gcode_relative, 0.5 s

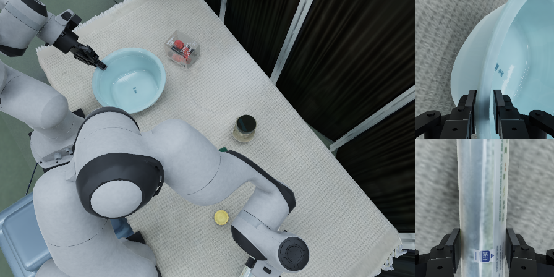R 392 -401 46, 0 1 -100, -49 87 0, 36. L 199 400 103, 43 -60 -68, 40 -54 74, 15. Camera 255 -270 1039, 15 25 -96, 87 -49 1

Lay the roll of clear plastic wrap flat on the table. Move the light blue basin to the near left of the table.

T1 G91 G1 X0.2 Y-0.3 Z-14.0 A0.1 B0.1 C-0.7 S0.0
T2 G91 G1 X0.1 Y0.0 Z-8.7 A0.0 B0.0 C0.0 S0.4
